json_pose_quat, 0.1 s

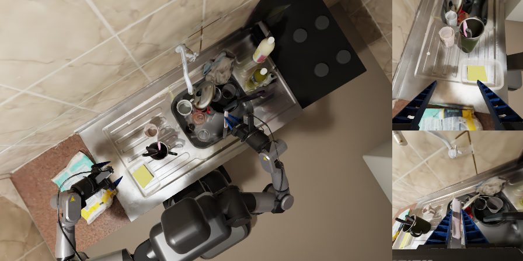R 327 -411 258, 85 25 -46, 4 -91 -41, 21. L 390 221 223, 10 -56 -82, -98 -18 0, 95. Camera 312 -216 1423, 3 -2 -100, -51 -86 0
{"right": {"position": [0.327, -0.411, 0.258], "rotation": [0.194, -0.850, 0.085, -0.482], "gripper": 0.021}, "left": {"position": [0.390, 0.221, 0.223], "rotation": [0.192, 0.732, -0.612, 0.229], "gripper": 0.095}}

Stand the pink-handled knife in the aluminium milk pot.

{"right": {"position": [0.331, -0.365, 0.306], "rotation": [0.226, -0.843, 0.004, -0.489], "gripper": 0.000}, "left": {"gripper": 0.096}}
